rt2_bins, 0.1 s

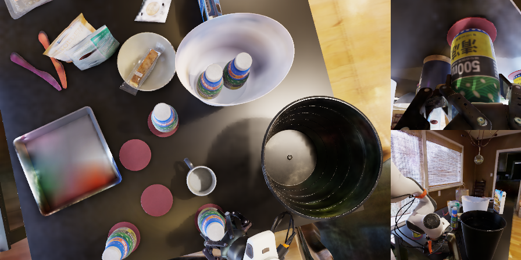R 353 -99 84, 43 49 -76, -76 65 -1, 67. Camera 519 -25 1153, 8 -3 -100, -2 -100 3

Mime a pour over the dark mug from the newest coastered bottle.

0 128 128 136 124 134 126 172
